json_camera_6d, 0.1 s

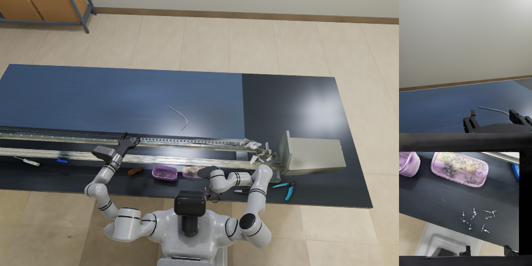R 73 347 1240, -1 47 88, 96 -23 14, 66. L -350 18 1184, 28 -68 67, 96 25 -14, 66. Camera 1325, 0 -47 -88
{"right": {"position": [0.073, 0.347, 1.240], "rotation": [-0.265, -0.852, 0.452, 0.964, -0.228, 0.136], "gripper": 0.066}, "left": {"position": [-0.350, 0.018, 1.184], "rotation": [0.067, -0.685, -0.725, 0.958, 0.247, -0.145], "gripper": 0.066}}

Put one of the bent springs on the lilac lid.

{"right": {"position": [0.072, 0.347, 1.241], "rotation": [-0.265, -0.853, 0.449, 0.964, -0.228, 0.135], "gripper": 0.062}, "left": {"position": [-0.350, 0.018, 1.184], "rotation": [0.067, -0.685, -0.725, 0.958, 0.247, -0.145], "gripper": 0.066}}
